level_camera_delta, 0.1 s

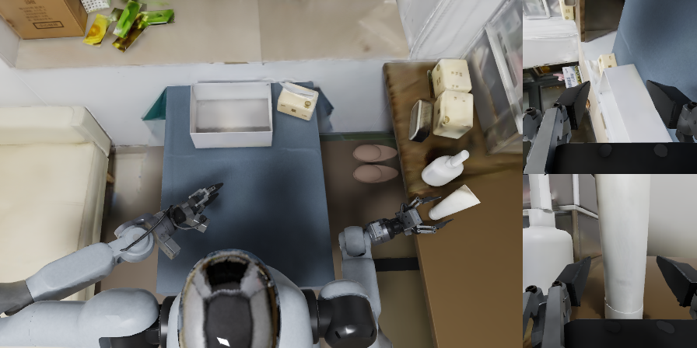R 576 1082 284, 92 -25 30, 30 -1 -95, 74. L -123 1063 335, 69 37 62, -31 93 -21, 64. Camera 1258, 1 94 34, 100 -1 0

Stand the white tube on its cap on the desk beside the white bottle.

R497499499500500500501 L500500500500500500501
